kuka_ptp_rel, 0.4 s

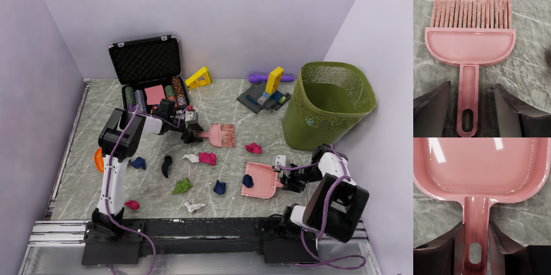R joints -28 73 35 -62 -34 -106, 159 -314 48, 14 56 -82, 97 -25 0, 26. L joints -20 132 75 12 63 41, 405 2 19, -1 -95 -31, -100 1 0, 52. Camera -180 9 947, 52 -3 -85, -2 -100 3

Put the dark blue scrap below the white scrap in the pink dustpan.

R: GRIP(0.0)
L: PTP_REL {A1 -0.53, A2 -6.18, A3 3.49, A4 -12.29, A5 -1.38, A6 1.63}
L: GRIP(52.9)
